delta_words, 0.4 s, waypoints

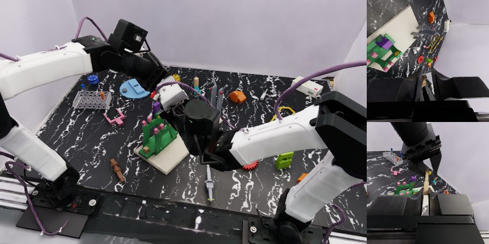R -19 484 586, -38 -3 93, 82 -47 32, 12. L -34 471 649, 59 63 50, 60 -76 25, 25. Camera 716, 0 69 72, 100 0 0

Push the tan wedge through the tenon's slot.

R down 5 near 11 tipaway 0 close 12 L left 15 up 8 near 13 tipnear 1 tipleft 1 close 2
